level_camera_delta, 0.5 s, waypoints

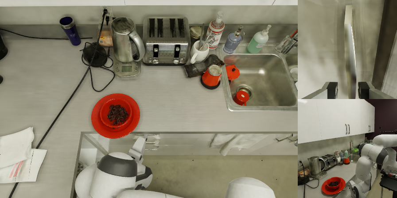R -25 1040 280, 43 14 89, 6 -99 13, 26. Camera 1141, -1 89 45, 100 1 0

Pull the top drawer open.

R506498519500500500503
